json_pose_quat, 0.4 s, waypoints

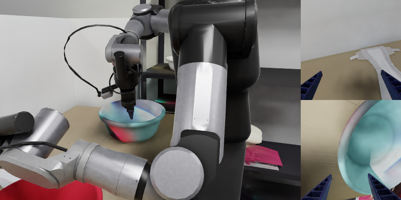R 296 -180 178, 14 -40 -91, 29 -86 42, 64. L 539 324 230, 93 -25 -26, -26 -97 -2, 103. Camera -19 725 520, 24 -93 -29, -97 -25 0
{"right": {"position": [0.296, -0.180, 0.178], "rotation": [0.214, 0.963, 0.160, 0.036], "gripper": 0.064}, "left": {"position": [0.539, 0.324, 0.230], "rotation": [0.073, 0.788, -0.110, 0.602], "gripper": 0.103}}

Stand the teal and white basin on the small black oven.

{"right": {"position": [0.301, -0.195, 0.111], "rotation": [0.307, 0.937, 0.156, 0.050]}}
